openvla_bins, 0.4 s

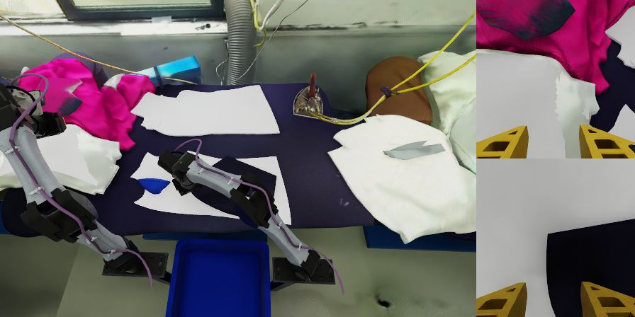R -188 112 1004, -10 34 93, 88 -41 25, 34. L -573 -101 789, -21 -13 97, 95 -26 17, 33. Camera 955, 2 -51 -86

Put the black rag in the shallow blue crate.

128 131 133 128 128 127 95 128 128 128 128 128 128 94
